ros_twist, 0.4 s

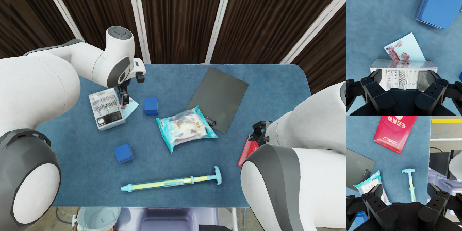R 328 -248 314, -1 0 -100, -100 -2 1, 85. L 608 216 106, -10 21 -97, -91 -41 1, 85. Camera 223 -23 831, 38 1 -92, 5 -100 1

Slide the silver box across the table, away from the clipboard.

right_twist: {linear: {x: 0.000, y: 0.000, z: 0.000}, angular: {x: 0.00, y: 0.00, z: 0.00}}
right_gripper: {position: 0.085}
left_twist: {linear: {x: 0.022, y: -0.004, z: -0.015}, angular: {x: 0.03, y: -0.01, z: 0.02}}
left_gripper: {position: 0.085}
